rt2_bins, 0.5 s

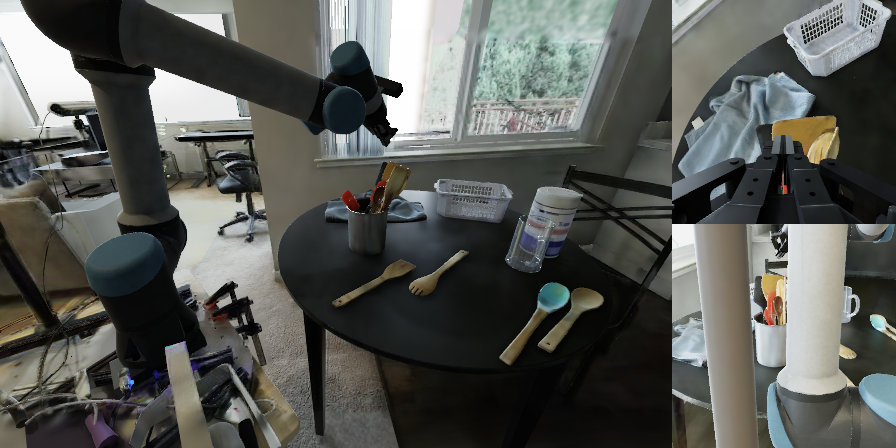R 674 -56 367, 71 17 -68, 0 -97 -25, 1. Camera 7 -570 509, 60 67 -45, 73 -68 -3

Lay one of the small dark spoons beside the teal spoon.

0 112 149 103 98 136 79 195
